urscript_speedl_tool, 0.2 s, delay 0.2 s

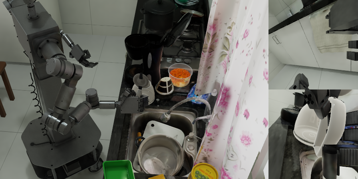R 29 1407 1444, 24 31 92, -86 -37 35, 3, tips -61 -82 122, -58 -87 110, -34 -104 111, -6 -89 60. L -375 1686 2194, 51 47 72, 78 9 -62, 122, tips -62 50 146, -92 188 127, -71 214 122, -11 105 32. Base. Head -40 50. Camera 1516, 0 68 73, 100 0 0

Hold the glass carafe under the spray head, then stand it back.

speedl(in_tool([0.014, -0.007, 0.006, 0.00, 0.00, 0.00]), a=5) # right
rq_move(255) # right
set_thumb([0.000, 0.000, 0.000]) # right
set_index([0.000, 0.000, 0.000]) # right
set_middle([0.000, 0.000, 0.000]) # right
set_ring([0.000, 0.000, 0.000]) # right
speedl(in_tool([0.000, 0.000, 0.000, 0.00, 0.00, 0.00]), a=5) # left
rq_move(10) # left
set_thumb([0.000, 0.000, 0.000]) # left
set_index([0.000, 0.000, 0.000]) # left
set_middle([0.000, 0.000, 0.000]) # left
set_ring([0.000, 0.000, 0.000]) # left
set_base([0.000, 0.000, 0.00])
set_head([0.00, 0.00])
